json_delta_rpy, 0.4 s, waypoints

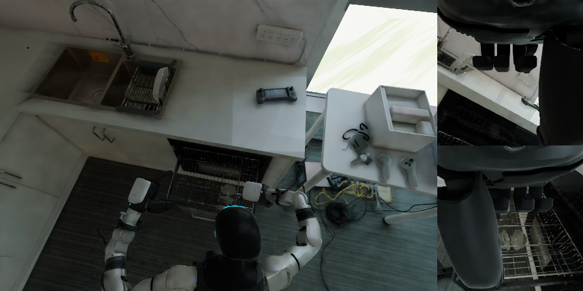R 285 -139 -87, 7 -5 -100, -21 -98 4, 95, tips -7 -54 199, -6 -168 207, 2 -81 117, 27 -85 123, 49 -87 125. L 310 204 138, 37 -85 -37, -82 -11 -56, 105, tips -30 -38 209, -28 -161 211, -24 -74 121, -47 -80 116, -69 -87 113. Camera 65 21 996, 43 0 -90, -4 -100 -1

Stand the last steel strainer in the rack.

{"right": {"position": {"x": 4.8, "y": -7.0, "z": 11.2}, "rotation": {"roll": 1.4, "pitch": -0.4, "yaw": -1.0}, "grip": 1.00, "thumb": {"thumb_x": 0.0, "thumb_y": -0.7, "thumb_z": 0.1}, "index": {"index_x": -0.1, "index_y": 0.8, "index_z": 0.1}}, "left": {"position": {"x": 0.0, "y": 0.0, "z": -0.2}}}
